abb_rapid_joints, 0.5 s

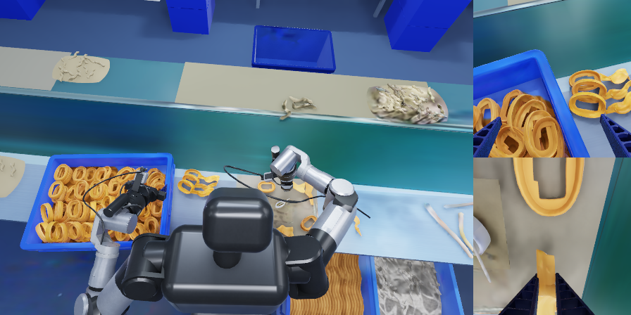R joints -66 -52 70 -82 -67 80 -132, 411 -282 54, 0 -14 -99, 100 -2 0, 19. L joints 24 37 27 -142 55 59 98, 346 324 218, 79 -20 -58, -28 -96 -5, 103. Camera -83 -14 1275, 47 -1 -88, 1 -100 2
T_ROB_R: MoveAbsJ [-65.8,-52.4,69.6,-81.8,-67.3,80.0,-131.7], vmax, fine, tool0;
T_ROB_R: g_MoveTo 18.8;
T_ROB_L: MoveAbsJ [23.9,37.4,26.7,-141.9,55.1,59.4,97.5], vmax, fine, tool0;
T_ROB_L: g_MoveTo 103.4;

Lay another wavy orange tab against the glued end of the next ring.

T_ROB_R: MoveAbsJ [-65.7,-48.1,71.4,-76.9,-65.3,76.9,-136.8], vmax, fine, tool0;
T_ROB_R: g_MoveTo 3.6;
